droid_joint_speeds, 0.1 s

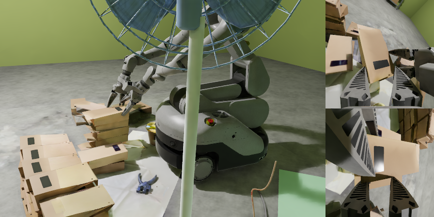R joints -43 -57 -25 -97 -33 -11 55, 531 -373 286, 40 5 -91, 91 11 40, 82. L joints -6 2 104 -76 -121 -12 40, 489 -285 315, 48 -48 -73, -16 -87 47, 101. Camera 862 1410 936, -33 -88 -34, -93 36 0

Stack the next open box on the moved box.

[0.11, 0.16, -0.10, -0.01, -0.09, -0.19, 0.09, 0.32, -0.05, 0.16, 0.01, -0.12, -0.01, 0.05, -0.03, 0.17]
